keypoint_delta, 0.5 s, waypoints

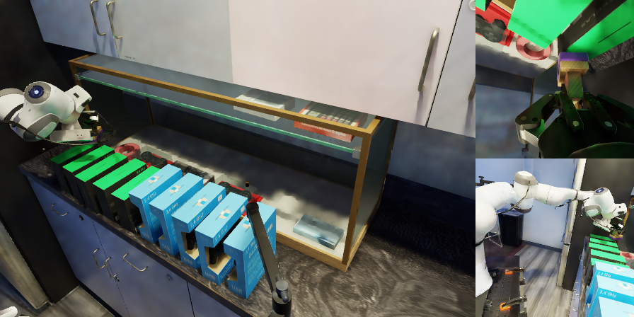R -590 585 1145, -3 70 72, -100 -1 -2, 23. Camera 793, -3 56 83, 100 6 0

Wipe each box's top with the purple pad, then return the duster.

R555506441506504491552505498
